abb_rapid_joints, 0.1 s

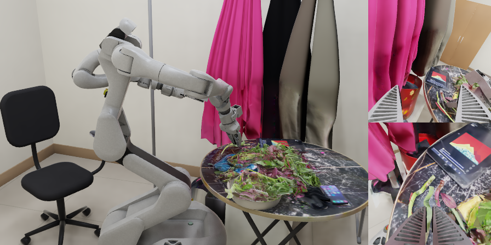R joints 6 -23 -100 -90 105 -41 -32, 391 105 34, 33 34 -88, 72 -70 0, 12. L joints 140 -18 -9 -167 -17 30 -12, 222 259 229, 94 0 -34, 12 -94 32, 118. Base. Camera 123 -1805 852, 0 94 -34, 100 0 0
T_ROB_R: MoveAbsJ [5.5,-22.7,-99.9,-90.3,105.4,-40.8,-32.3], vmax, fine, tool0;
T_ROB_R: g_MoveTo 11.8;
T_ROB_L: MoveAbsJ [140.0,-18.1,-9.0,-166.6,-16.8,30.0,-11.6], vmax, fine, tool0;
T_ROB_L: g_MoveTo 118.5;
Set_base [0.0,0.0,0.0];

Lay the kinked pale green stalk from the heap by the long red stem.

T_ROB_R: g_MoveTo 22.1;
